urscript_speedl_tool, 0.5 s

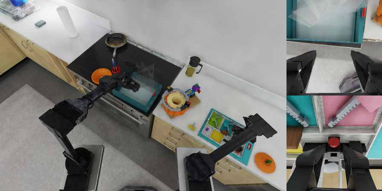R 625 1050 261, -20 94 -28, 81 0 -59, 31. L -69 791 531, 21 90 39, 89 -1 -46, 65. Camera 1082, 1 86 51, 100 -1 0

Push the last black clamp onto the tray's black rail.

speedl(in_tool([-0.020, -0.027, -0.084, 0.05, 0.04, 0.12]), a=5) # right
rq_move(158) # right
speedl(in_tool([0.023, 0.095, 0.052, -0.03, -0.04, 0.08]), a=5) # left
rq_move(136) # left
